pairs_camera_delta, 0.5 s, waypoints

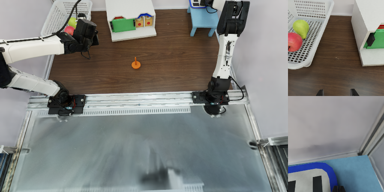R 427 -654 960, 16 -56 81, 99 15 -9, 0. L -294 -329 764, -15 -58 80, 99 -14 7, 30. Camera 746, 0 -39 -92

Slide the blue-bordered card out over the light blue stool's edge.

R: position x=-30 y=+11 z=+6 rotation rx=-2.1 ry=-1.3 rz=+0.0 | L: position x=+0 y=+0 z=+0 rotation rx=-0.2 ry=-0.1 rz=+0.1 grip=+1
